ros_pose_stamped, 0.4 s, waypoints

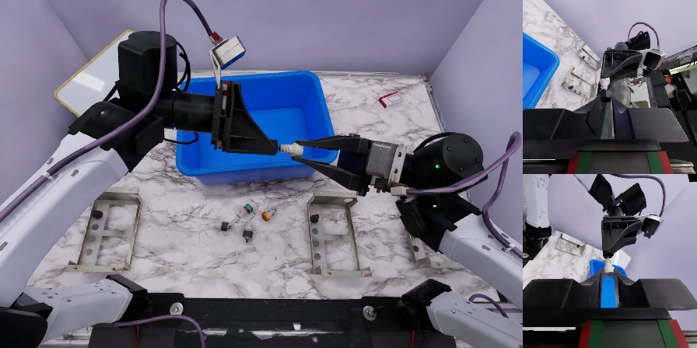R 226 -37 321, 8 98 16, 78 -16 60, 23. L 232 24 334, 2 -98 -18, -62 -15 77, 21. Camera -24 32 715, 47 0 -89, 1 -100 1
right_pose: {position: {x: 0.2262, y: -0.0373, z: 0.3209}, orientation: {x: -0.312, y: -0.568, z: -0.696, w: 0.309}}
right_gripper: {position: 0.0228}
left_pose: {position: {x: 0.2323, y: 0.0237, z: 0.3340}, orientation: {x: 0.728, y: -0.248, z: 0.219, w: 0.601}}
left_gripper: {position: 0.0206}

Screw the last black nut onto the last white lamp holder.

right_pose: {position: {x: 0.2263, y: -0.0373, z: 0.3209}, orientation: {x: -0.312, y: -0.568, z: -0.697, w: 0.308}}
right_gripper: {position: 0.0000}
left_pose: {position: {x: 0.2358, y: 0.0220, z: 0.3286}, orientation: {x: 0.732, y: -0.243, z: 0.212, w: 0.600}}
left_gripper: {position: 0.0000}
